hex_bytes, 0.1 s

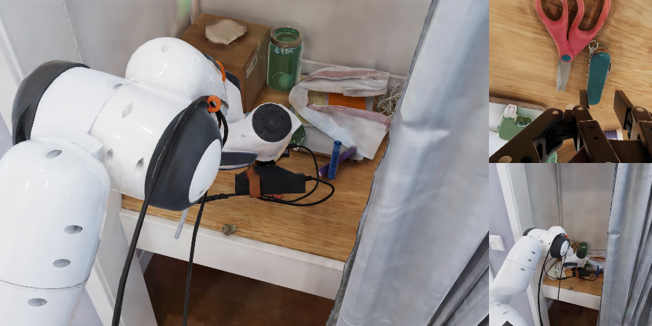R 31 834 779, -5 84 53, -100 -1 -7, 32. Camera 877, 0 74 68, 100 0 0

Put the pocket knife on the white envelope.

80B7FD826800800800A33
